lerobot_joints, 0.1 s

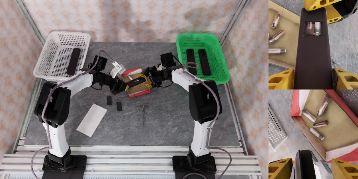R joints 16 115 79 -22 -39 61, 424 -71 88, 21 72 -67, -47 -53 -71, 45. L joints -17 112 75 -22 46 12, 375 27 105, 7 -80 -60, -73 -45 52, 47. Camera -140 -20 981, 49 0 -87, 1 -100 0
{"right_j1.pos": 16.0, "right_j2.pos": 115.3, "right_j3.pos": 78.9, "right_j4.pos": -22.2, "right_j5.pos": -38.8, "right_j6.pos": 61.0, "right_grip.pos": 47, "left_j1.pos": -17.1, "left_j2.pos": 112.2, "left_j3.pos": 75.4, "left_j4.pos": -22.3, "left_j5.pos": 45.9, "left_j6.pos": 11.8, "left_grip.pos": 48}

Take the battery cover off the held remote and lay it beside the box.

{"right_j1.pos": 14.9, "right_j2.pos": 114.4, "right_j3.pos": 78.2, "right_j4.pos": -22.8, "right_j5.pos": -39.5, "right_j6.pos": 59.1, "right_grip.pos": 46, "left_j1.pos": -17.1, "left_j2.pos": 111.9, "left_j3.pos": 75.4, "left_j4.pos": -21.9, "left_j5.pos": 45.7, "left_j6.pos": 11.8, "left_grip.pos": 1}
